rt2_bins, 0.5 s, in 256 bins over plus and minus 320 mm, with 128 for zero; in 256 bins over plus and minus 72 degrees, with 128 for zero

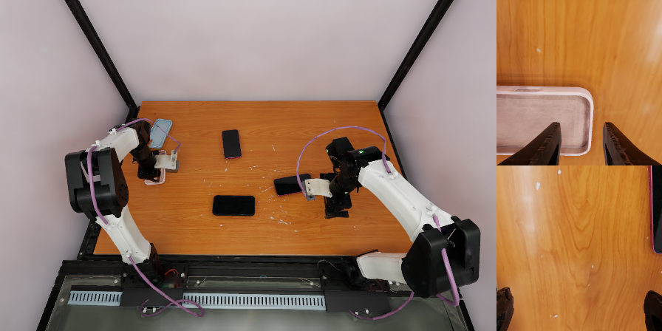R 204 -227 120, -1 13 -99, 100 -1 -1, 87. L 335 360 47, -2 0 -100, -99 -16 2, 28. Camera -115 2 857, 52 2 -85, 1 -100 -2

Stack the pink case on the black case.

0 128 128 128 128 128 128 0 128 128 128 128 128 128 172
